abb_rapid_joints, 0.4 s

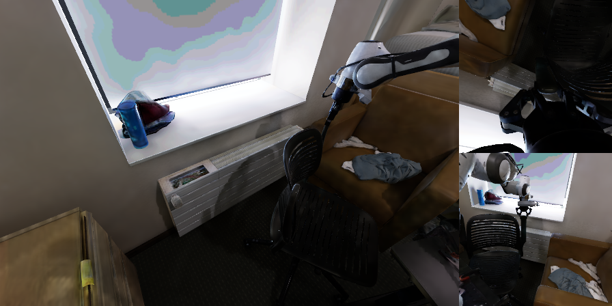R joints 10 47 12 -76 -8 126 -26, 712 256 103, 5 6 -100, -74 68 0, 51. Camera 25 890 570, 74 -15 -66, -18 -98 2
MoveAbsJ [10.5,46.5,11.9,-76.2,-7.7,126.0,-26.3], vmax, fine, tool0;
g_MoveTo 50.8;

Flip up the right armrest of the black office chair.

MoveAbsJ [14.3,55.8,10.5,-58.9,-8.9,115.5,-24.2], vmax, fine, tool0;
g_MoveTo 10.9;
